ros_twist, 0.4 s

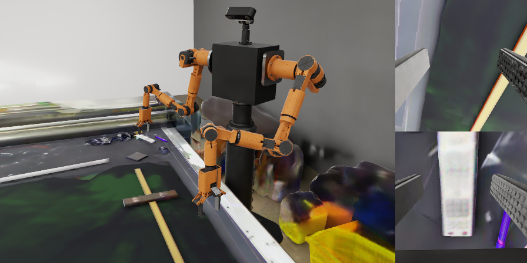R 44 -815 54, 1 -18 -98, -100 -6 0, 71. L 552 288 143, 1 0 -100, 99 -15 1, 72. Base. Camera 1399 1070 899, -67 -66 -34, -71 71 0

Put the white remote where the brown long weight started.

right_twist: {linear: {x: -0.006, y: 0.021, z: -0.065}, angular: {x: 0.03, y: 0.00, z: 0.00}}
right_gripper: {position: 0.072}
left_twist: {linear: {x: 0.000, y: 0.000, z: 0.000}, angular: {x: 0.00, y: 0.00, z: 0.00}}
left_gripper: {position: 0.073}
cmd_vel: {linear: {x: 0.000, y: 0.000}, angular: {z: 0.000}}
